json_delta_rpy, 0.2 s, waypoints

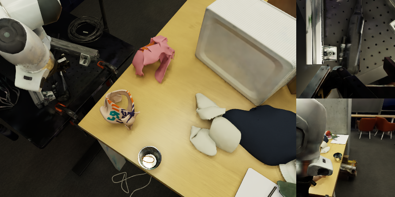R 256 -57 142, -36 22 -91, 34 94 9, 64. Camera 796 -225 751, -30 41 -86, 81 59 0

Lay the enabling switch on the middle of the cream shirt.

{"arm": {"position": {"x": -18.1, "y": -4.1, "z": -17.8}, "rotation": {"roll": -4.8, "pitch": 2.5, "yaw": -6.9}, "grip": 0.73}}
